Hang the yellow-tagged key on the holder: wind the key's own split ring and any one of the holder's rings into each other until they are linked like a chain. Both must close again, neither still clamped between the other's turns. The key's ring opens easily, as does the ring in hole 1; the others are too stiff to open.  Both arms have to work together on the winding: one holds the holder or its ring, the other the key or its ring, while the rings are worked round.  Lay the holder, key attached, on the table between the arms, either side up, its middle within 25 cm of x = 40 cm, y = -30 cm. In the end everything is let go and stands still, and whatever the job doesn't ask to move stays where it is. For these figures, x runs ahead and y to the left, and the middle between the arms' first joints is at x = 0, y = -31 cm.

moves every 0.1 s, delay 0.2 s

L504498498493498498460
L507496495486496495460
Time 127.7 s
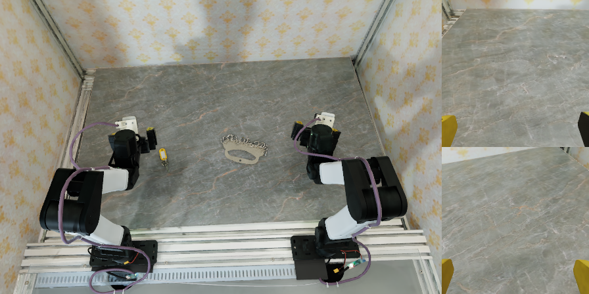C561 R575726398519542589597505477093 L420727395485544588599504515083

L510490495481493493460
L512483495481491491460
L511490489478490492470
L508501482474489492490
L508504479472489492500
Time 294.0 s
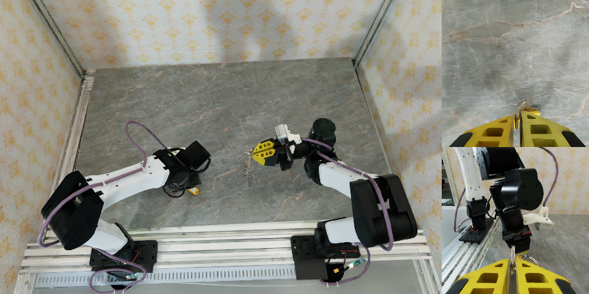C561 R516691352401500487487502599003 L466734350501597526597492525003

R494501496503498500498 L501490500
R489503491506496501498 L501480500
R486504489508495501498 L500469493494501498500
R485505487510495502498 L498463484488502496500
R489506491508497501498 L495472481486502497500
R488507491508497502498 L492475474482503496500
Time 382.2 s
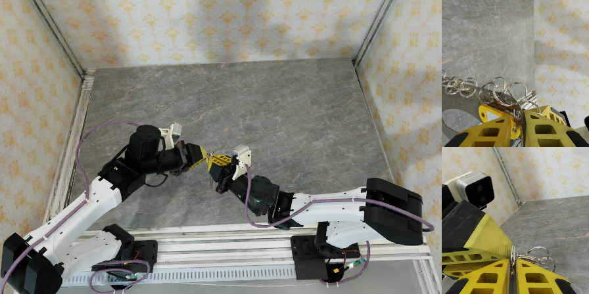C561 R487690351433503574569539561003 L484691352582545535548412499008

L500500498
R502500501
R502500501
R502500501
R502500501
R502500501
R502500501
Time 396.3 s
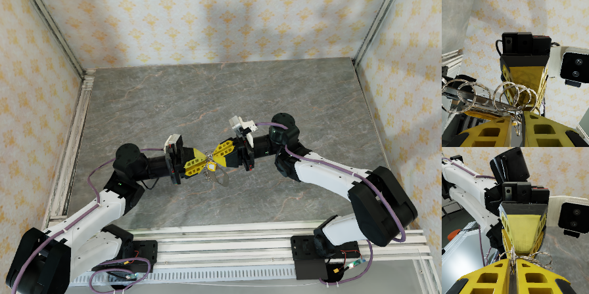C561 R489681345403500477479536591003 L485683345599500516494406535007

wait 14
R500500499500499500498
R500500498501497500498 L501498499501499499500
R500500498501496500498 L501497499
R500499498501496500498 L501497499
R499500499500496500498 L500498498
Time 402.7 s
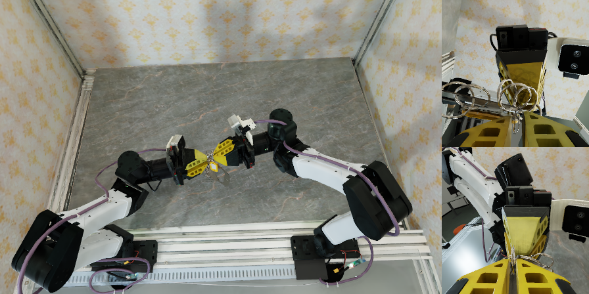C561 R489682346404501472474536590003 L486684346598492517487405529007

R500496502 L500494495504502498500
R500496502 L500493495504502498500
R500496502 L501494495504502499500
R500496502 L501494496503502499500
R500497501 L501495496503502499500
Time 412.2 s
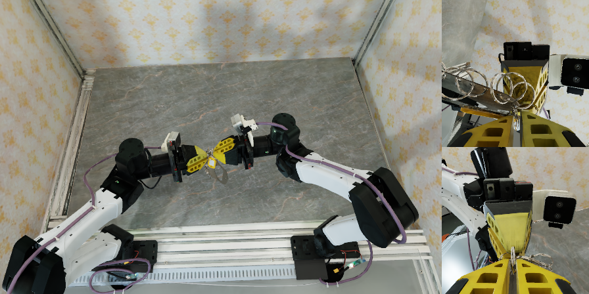C561 R489682349401502487489536593003 L486683348596510525501406535004

R499500497497506501498 L496514499494496511500
R499498497498505501498 L496511498495496511500
R499497497498505501498 L495510498496496511500
R500497497498505501498 L495509498497496511500
R500498496497505501498 L495510498497496510500
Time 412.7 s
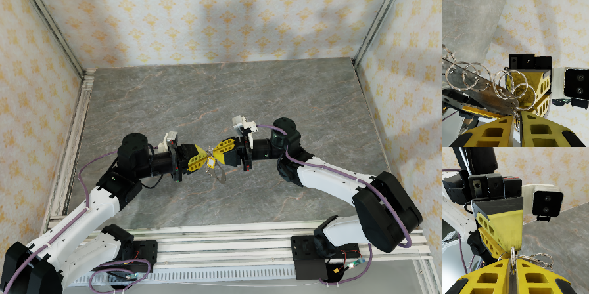C561 R489683350400502496497538592003 L485684349593522530509408539004

R500499496497505501498 L495511498497496510500
R500499497497504502498 L495510499498495510500
R500498497498504502498 L495509499498495510500
R501497497498504502498 L495507498499496510500
R501495497499505503498 L495505498499497510500
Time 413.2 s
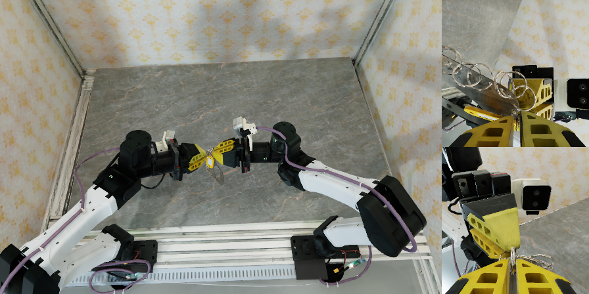C561 R488684350400504503504541591003 L485685350588532536517410540003

R501495497499505503498 L495505498499497509500
R501496496499503503498 L497503498499498507500
R502497495499502502498 L499502497500499505500
R502496494 L501499497500500503500
R502496495 L501499497
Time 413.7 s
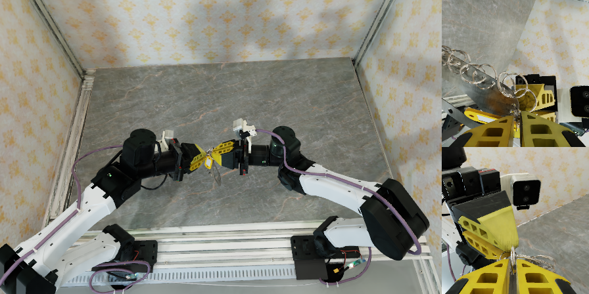C561 R488684350400504508509542590003 L484684350583540540524411539003

R502497495 L500500498
R502498495 L500501498
R502499495 L500501497
R502498495 L500501497
R501498496 L500501498
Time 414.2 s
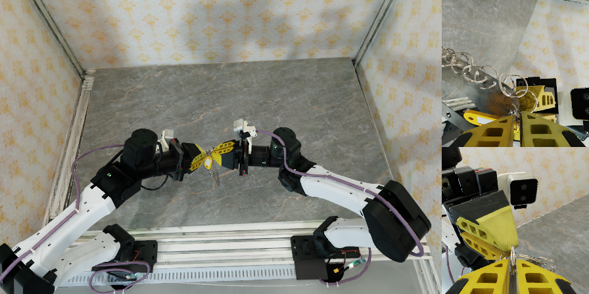C561 R488684350401504510510542590003 L484684349582541540526411539003

R501497497
R501497498
R501497498
R500496498
R500497499
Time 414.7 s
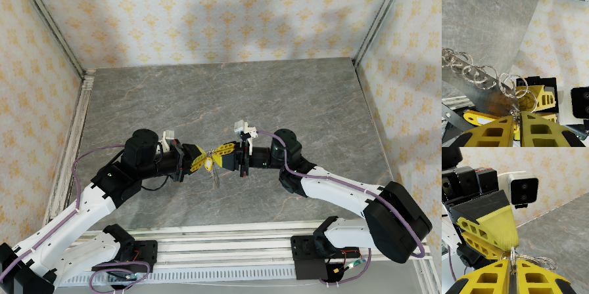C561 R489684349401503509510544589003 L485684349582542539526412539003

R500497499
R500497499
R500498499
R500498499
R500498499
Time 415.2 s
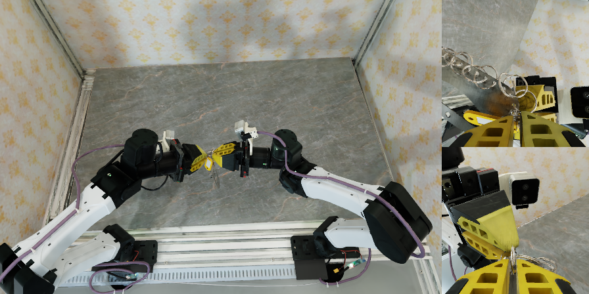C561 R489684349400503509510543590003 L485684349583541538526412539003

R500498499
R500498499
R500498499
R500498500
R500498500
R500498500
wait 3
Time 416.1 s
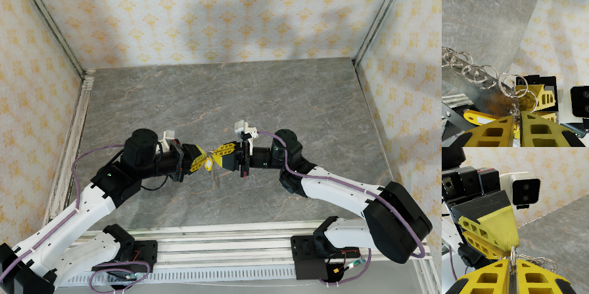C561 R489684349400503509509543590003 L485684349583541538526412539003

R500499503501504501498 L496503503502496504500
R500499505501507500498 L494505506503494507500
R500500506500508500498 L493506507503493508500
R501501506500509500498 L492507506503492509500
R501503505499510499498 L492508506504491510500
R501503505499511499498 L491509506504490511500
R501502505499511499498 L491508507505490511500
R501503505499511499498 L491508507505490511500
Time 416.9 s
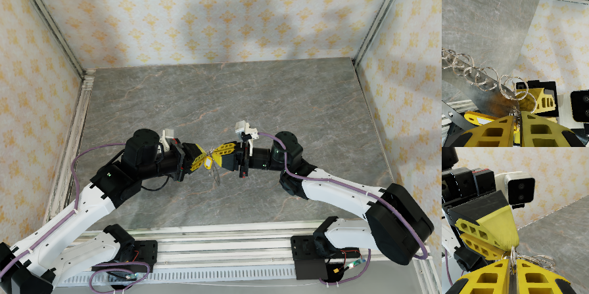C561 R489683349401501515514542590003 L485683349579544543529411536003

R502504505498511499498 L491509506505490511500
R502504504498511499498 L491509506505490511500
R502504504498511499498 L491508507506490511500
R501504502498509499498 L493507505505492510500
R500504500498507498498 L495507502504493509500
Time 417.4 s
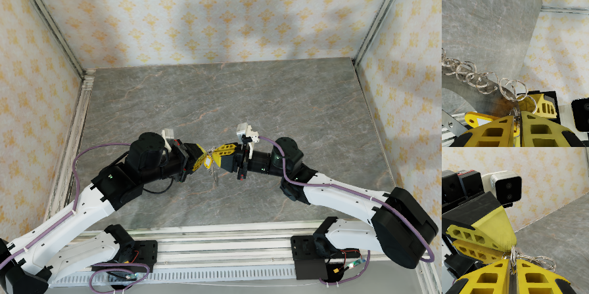C561 R489683349403501524522541588003 L485683350572546551535412531003

R499504498498505498498 L496507501503495508500
R500505498498504498498 L496508501502496506500
R500505499498503498498 L496508502500497505500
R500505499498502498498 L496508502500497504500
R500505499 L496508502500497504500
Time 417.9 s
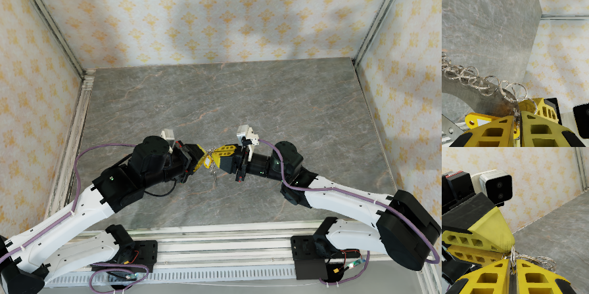C561 R489682349404501528526541587003 L485682349569547555537412529003

R500504499 L496508502500497504500
R500504499 L496508502500497504500
R500504500 L497507502500498503500
R500503500 L497506503500498503500
R500502500 L497505503
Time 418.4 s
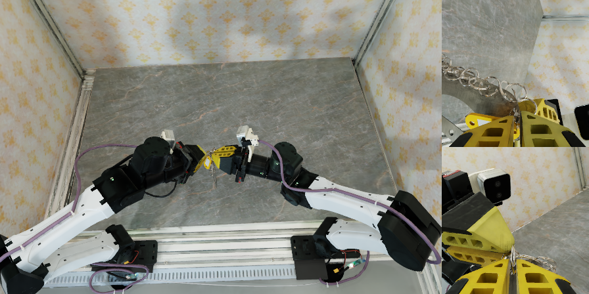C561 R488683349404502529527542587003 L484683349568548555538412529003

L497504502
L498502501
L499502501
L499503501
L499502501
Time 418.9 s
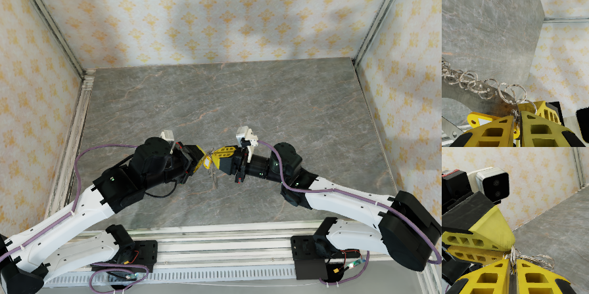C561 R488684349404503529528542586003 L484683349567549556539413529003

L499502501
hold
hold
hold
hold
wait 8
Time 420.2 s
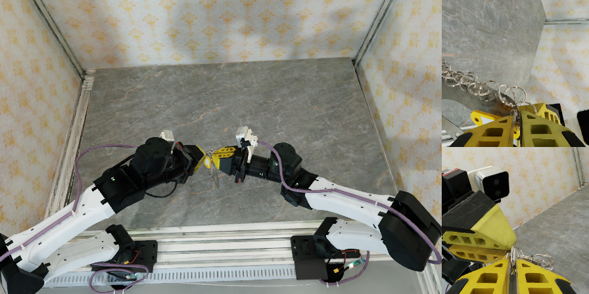C561 R488684349405504530529542586003 L484684350565550557540413530003

R501499504501504501498 L498499502503497501500
R502499506501507501498 L496497505505494502500
R503499507501508501498 L495497507506493502500
R503496507501509501498 L496495507507493502500
R503496507501510501498 L496494506508493501506
R503496506501511501498 L496494505509492501500
R503497506501511501498 L496494504509492501500
R502496503501508501498 L497495501508494501500
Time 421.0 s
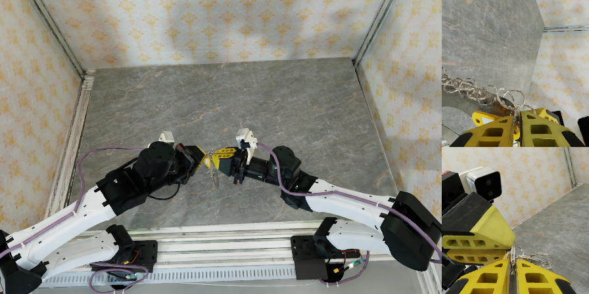C561 R489685349407504537535542584003 L484685350560548564542413526003

R501494501501506502498 L498495499506496500500
R500494500501504502498 L499496498504498500500
R500493500502503502498 L499496498503499500500
R500493501502502502498 L499495499
R500493501 L500495499
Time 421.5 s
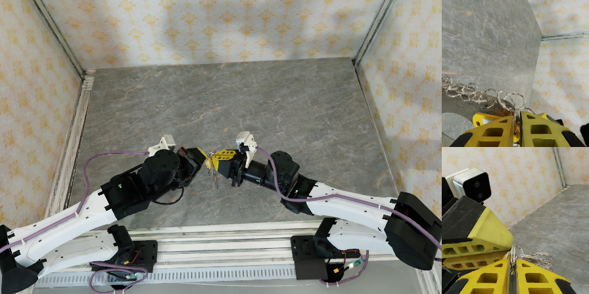C561 R489686348409505541539542582003 L484685350557546568543413523003

R500493501 L500495499
R500493501 L500495499
R500493501 L500495499
R500493501 L500495499
R500493501 L500495499
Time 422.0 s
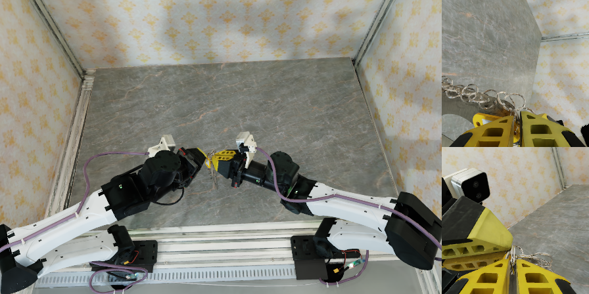C561 R488685348409505542540541582003 L484685350556546569543413522003

R500494501 L500496499
R500495502 L500497500
R500495502 L500498500
R500497502
R500497502
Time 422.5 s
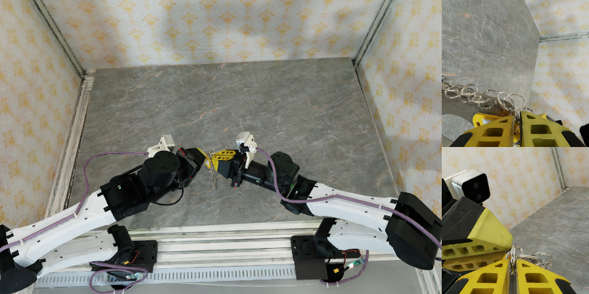C561 R488684348409503542539541582003 L484684350557544569542412522003

R500498502
R500498502
R500498501
R500498501
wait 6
L500500499500501500514
L500501499500501500506
hold
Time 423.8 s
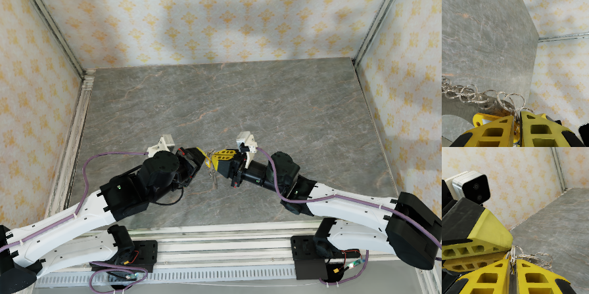C561 R488684348409502542539541582003 L483684350557544569542412522008

R500506500 L502497499
R500511500497500496498 L502495499
R500512500497500496498 L501495500
R500511500497500496498 L501495500
R500511500497500496498 L501495500
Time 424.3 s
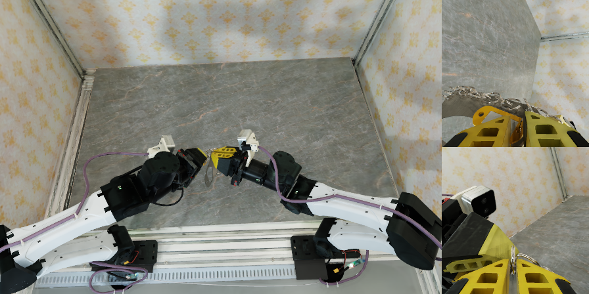C561 R488681349409499542538540583003 L483685350557545569543413522009

R500511500497500496498 L501495500
R500510500497500497498 L500495501
R500508500498500498498 L500496501
R500506500 L501495500
R500504500 L500496500
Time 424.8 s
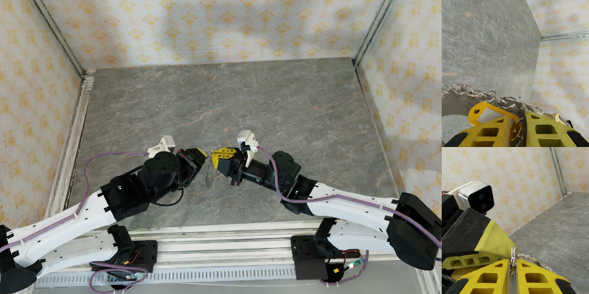C561 R488682348409501542539541582003 L484685350557545568543413522008

R500504500 L500496500
R500504500 L500496501
R500504500 L500496500
R500504500 L501496500
R500504500 L501496500
R500504500 L500496500
R500504500 L500497500
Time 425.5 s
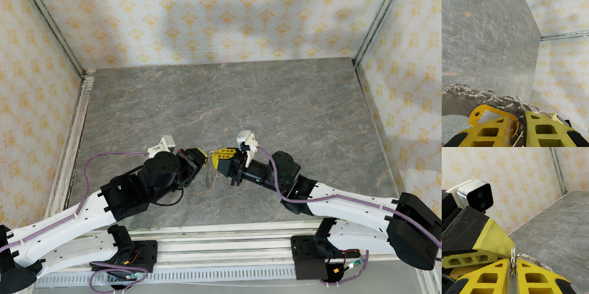C561 R488683348409501542539541582003 L484685350557545569543412521008

R500503500 L500498500
R500503500
R500503500
R500503500
R500503500
R500503500
R500503500
R500503500
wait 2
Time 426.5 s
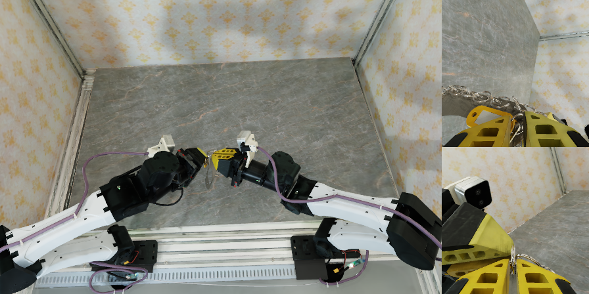C561 R489684348409502542540541582003 L484685349557545569543412521008

R500497500
R500497500
R500497500
R500497500 L499498498
R500497500 L497497496
R500497500 L495496494
R500497500 L493497493
R500498500 L492499492
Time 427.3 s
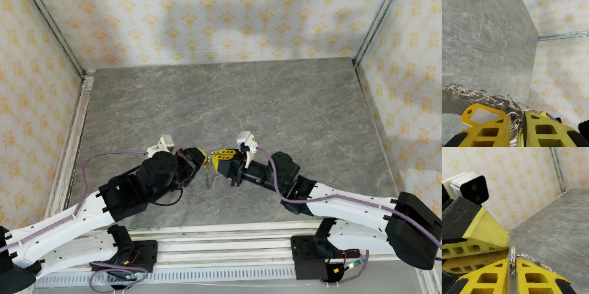C561 R489684348409503542540541582003 L483683349558543569541411520008

R500498500 L492502492498499502500
L493504494498498503500
L492505495498498503500
L491505495498497503500
L491505497498497503500
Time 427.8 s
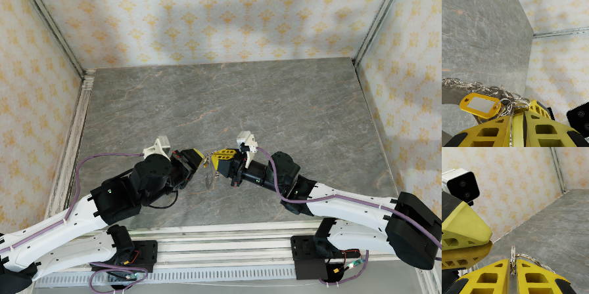C561 R488684348409502542539541582003 L482680346560542568541411519008

L493505498498497502500
L495506500498497502500
L495507500498497503500
L495507500498497503500
L495506501498497502500
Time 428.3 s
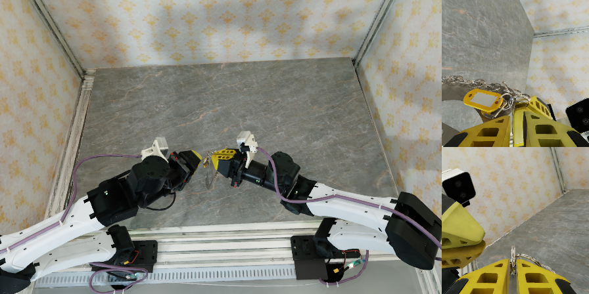C561 R488684348409502542539541582003 L481680345560542568541411519008

L497505501499497502500
L498504501
L499503500
L499502501
hold
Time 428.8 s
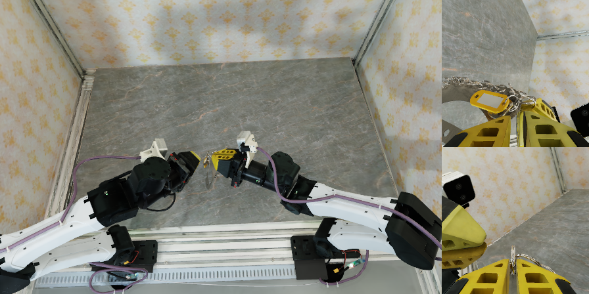C561 R488684348409502542539541582003 L480681345558544569542412521008

hold
hold
R499495496501496502498 L505496495503508498500
R498491492501493504498 L510492490506515496500
R498488490502491505498 L511489485508520495500
R499486490502491506498 L509490484510523494500
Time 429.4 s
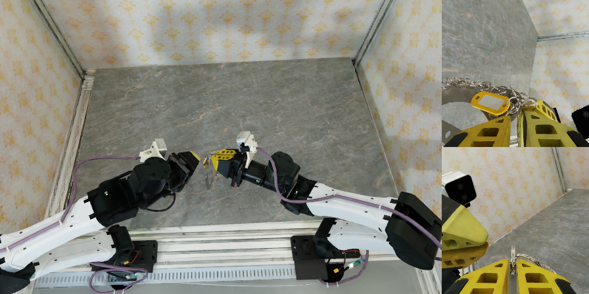C561 R488683347408501540537541583003 L480680344560543568542411519008

R501486491502491506498 L508492483511524494500
R503485492502491507498 L508492482512526493500
R504485491503490507498 L509489480513528492500
R504485490503490507498 L508487479514530492500
R504486489503489507498 L507485478516530491500
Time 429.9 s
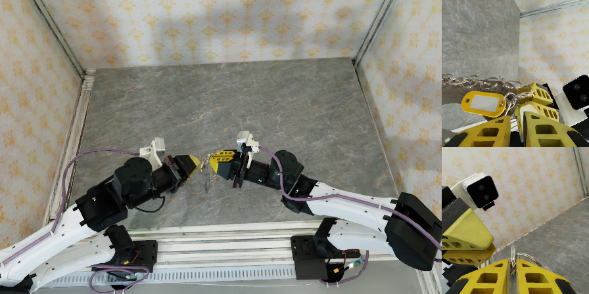C561 R487678344404493527522542588003 L480677340578531555537407500008

R504487489502489507498 L506485478517531491500
R504489490502489507498 L506486478517531492500
R504491490502489506498 L505485479518531492500
R503494491501490505498 L505486480517530493500
R502497492500490504498 L504488481517529494500
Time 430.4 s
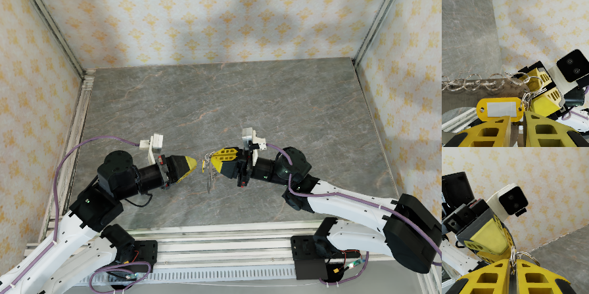C561 R489670340403482515507539592003 L479673338591518538527406481008

R502498493500490504498 L504492483515528495500
R502499495500491504498 L504495486514527496500
R502499495499492503498 L503494486513526497500
R502498496499492503498 L502492487513525497500
R501499498499493502498 L502488487513523496500
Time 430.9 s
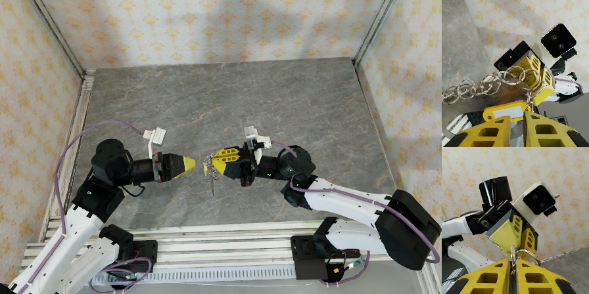C561 R489666336404474502492537593003 L480671336598511515516408465008

R500501500499494502498 L501486488513521495500
R499502502498496501498 L501487491511518496500
R499503505 L500487494509514496500
R499503507 L500488495508510497500
R498504508497501499498 L499494495505508497500
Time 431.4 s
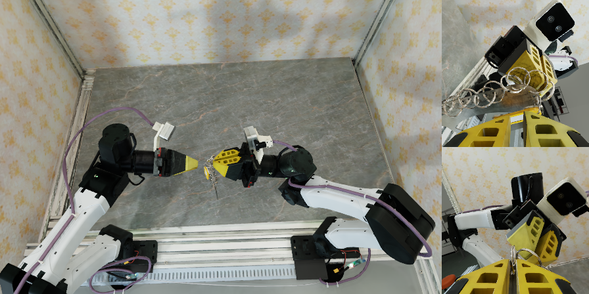C561 R490664334405470493482535592003 L481668336600509497507410457008

R498505509497502498498 L498497495504506498500
R498505509497502498498 L498498496503505498500
R497506509497502498498 L498498497503504498500
R497505508497502498498 L498498497503504498500
R498503506497501498498 L498499498503503499500
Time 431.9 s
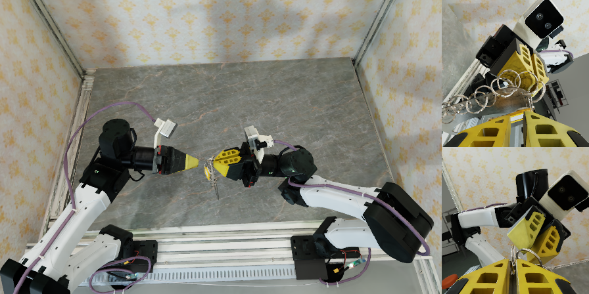C561 R490665334405470493481536592003 L481667335599508493504411454008

R499501505 L499499498503503499500
R499501504
R499503502
R499503501
hold
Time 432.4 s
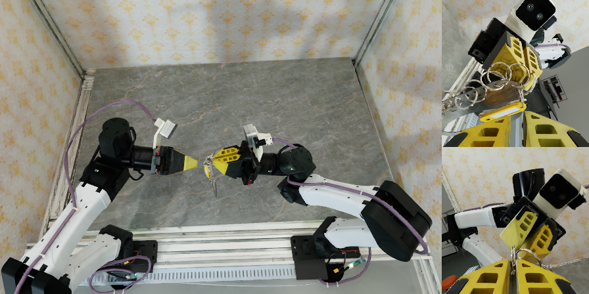C561 R490665335405470493482537591003 L481667334599507490502412452008

hold
hold
hold
hold
hold
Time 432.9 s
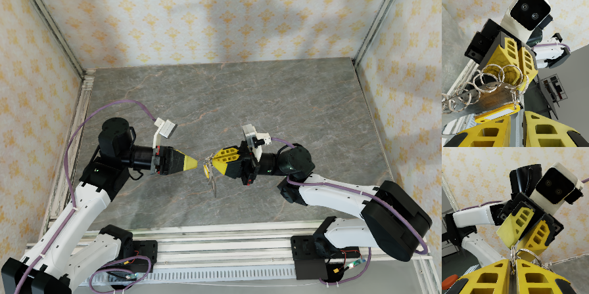C561 R489666336404471494483538591003 L481666334599507490502413452008

hold
hold
hold
hold
hold
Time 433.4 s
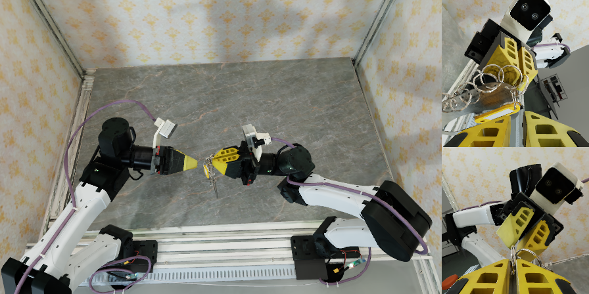C561 R489666336404471494483538591003 L481666334599507490502413452008

hold
hold
hold
hold
hold
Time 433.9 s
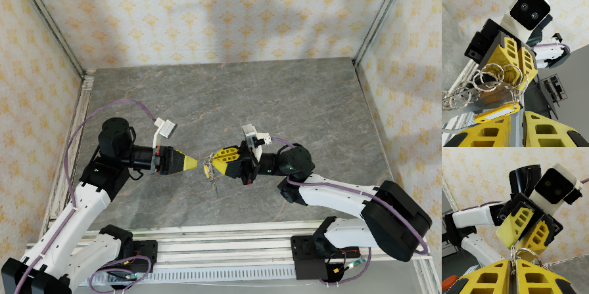C561 R489666336404471494483538591003 L481666334599507490502413452008

hold
hold
hold
hold
hold
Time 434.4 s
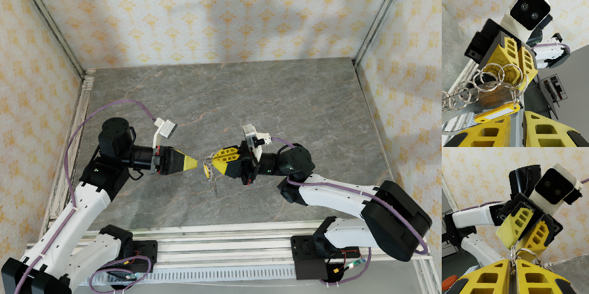C561 R489666336404471494483538591003 L481666334599507490502413452008

hold
hold
hold
hold
hold
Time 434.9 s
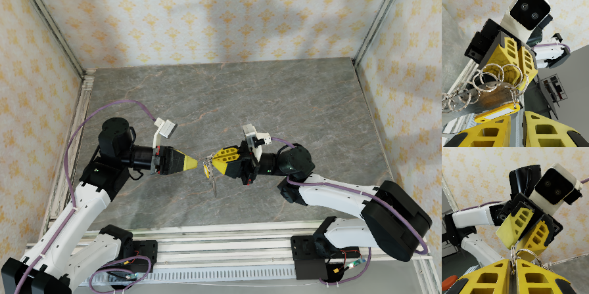C561 R489666336404471494483538591003 L481666334599507490502413452008

hold
hold
hold
hold
hold
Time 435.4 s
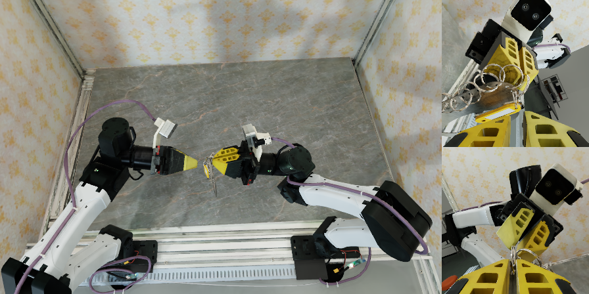C561 R489666336404471494483538591003 L481666334599507490502413452008

hold
hold
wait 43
L502500501500499500500
L503500501
L505500501
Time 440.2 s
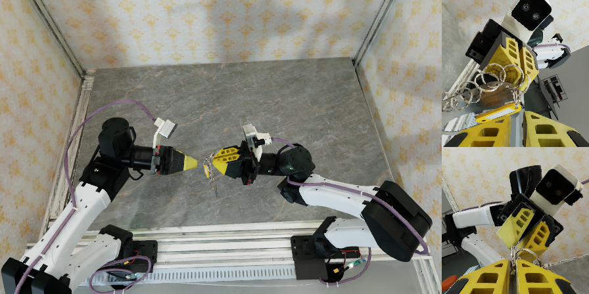C561 R489666336404471494483538591003 L481667334599507491502412452008

L506500500
L506500499
L507500498
L507500496
L508501495
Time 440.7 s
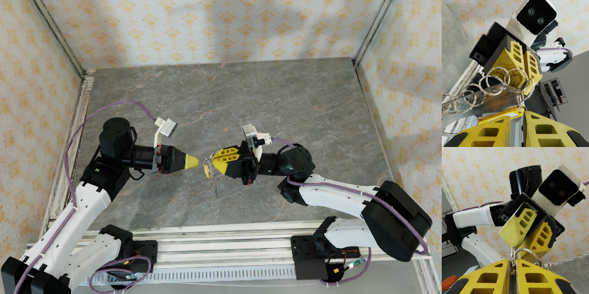C561 R489666336404471494483538591003 L482667335599508493504411454008

L506502496
L504502497
L503503498
L503503497
L503503497
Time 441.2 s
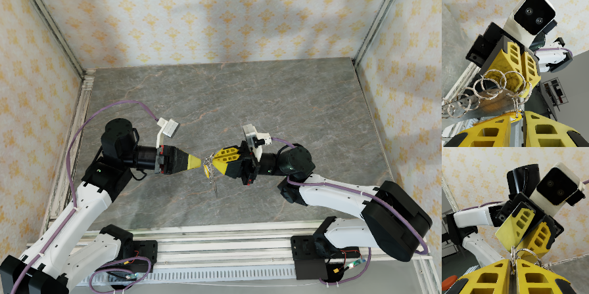C561 R489666336404471494483538591003 L483666335599508493504412453008

L502503497
L502504497
L501503498
L501502498
L500500499
